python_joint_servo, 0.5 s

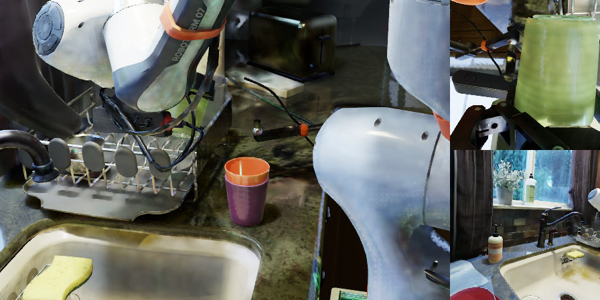R joints 75 10 -100 -136 -63 120 118, 377 375 210, 83 -29 -48, 27 96 -12, 77. Camera -595 68 545, 89 23 -40, 25 -97 0
arm.servo_j([1.302, 0.178, -1.738, -2.367, -1.099, 2.098, 2.051])
arm.gripper.move(0.077)

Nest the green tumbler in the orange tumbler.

arm.servo_j([1.342, 0.468, -1.648, -2.555, -1.123, 2.049, 2.338])
arm.gripper.move(0.037)
